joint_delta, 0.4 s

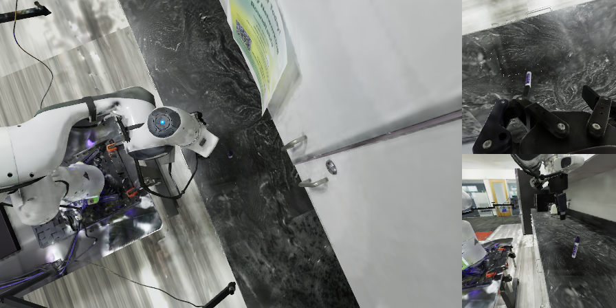R joints -6 -7 -4 -135 0 139 5, 525 -96 195, 19 -3 -98, 28 96 2, 87. Camera 532 -269 1125, 5 9 -99, 89 -45 0

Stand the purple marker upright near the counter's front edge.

R480556477515493558463500
